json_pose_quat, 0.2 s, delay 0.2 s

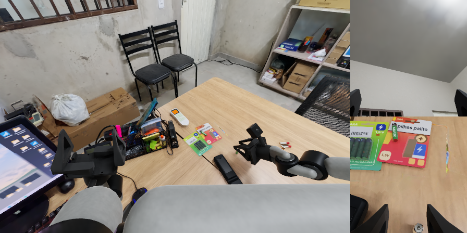R 400 -202 73, 64 51 -58, 63 -78 0, 36. L 239 241 372, 26 -18 95, 19 -95 -23, 89. Base. Camera 64 61 602, 70 2 -72, 0 -100 -2
{"right": {"position": [0.400, -0.202, 0.073], "rotation": [0.153, -0.837, -0.296, -0.435], "gripper": 0.036}, "left": {"position": [0.239, 0.241, 0.372], "rotation": [0.109, -0.119, 0.104, -0.981], "gripper": 0.089}, "base": [0.000, 0.000, 0.000]}

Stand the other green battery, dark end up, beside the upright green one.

{"right": {"position": [0.439, -0.162, 0.083], "rotation": [0.118, -0.874, -0.396, -0.255]}, "left": {"rotation": [0.110, -0.119, 0.105, -0.981]}}
